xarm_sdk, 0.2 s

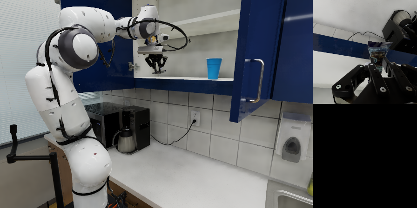R 550 106 695, 45 16 -88, -31 95 1, 23. Camera -249 -474 696, 79 58 -21, 60 -80 0
arm.set_servo_cartesian([549.7, 105.6, 695.2, 179.2, 28.2, -162.6])
arm.set_gripper_position(229)

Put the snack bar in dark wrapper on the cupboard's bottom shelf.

arm.set_servo_cartesian([639.0, 114.3, 696.1, 179.9, 32.1, -163.2])
arm.set_gripper_position(0)
